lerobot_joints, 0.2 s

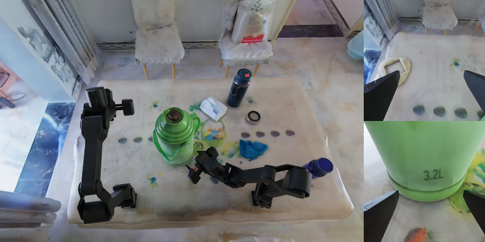R joints 65 87 18 36 13 9, 181 -2 45, 55 64 -54, 76 -65 0, 86. L joints 6 71 74 -45 -1 1, 353 339 286, 75 10 -65, 10 -99 -3, 86. Camera -105 45 976, 47 1 -88, -1 -100 -1
{"right_j1.pos": 65.3, "right_j2.pos": 87.1, "right_j3.pos": 17.9, "right_j4.pos": 35.8, "right_j5.pos": 13.4, "right_j6.pos": 9.0, "right_grip.pos": 100, "left_j1.pos": 5.9, "left_j2.pos": 70.6, "left_j3.pos": 74.4, "left_j4.pos": -44.5, "left_j5.pos": -1.3, "left_j6.pos": 1.3, "left_grip.pos": 100}

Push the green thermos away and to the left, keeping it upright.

{"right_j1.pos": 65.8, "right_j2.pos": 93.6, "right_j3.pos": 18.7, "right_j4.pos": 44.3, "right_j5.pos": 15.1, "right_j6.pos": 9.0, "right_grip.pos": 100, "left_j1.pos": 7.6, "left_j2.pos": 70.7, "left_j3.pos": 74.6, "left_j4.pos": -44.7, "left_j5.pos": -1.3, "left_j6.pos": 0.9, "left_grip.pos": 100}
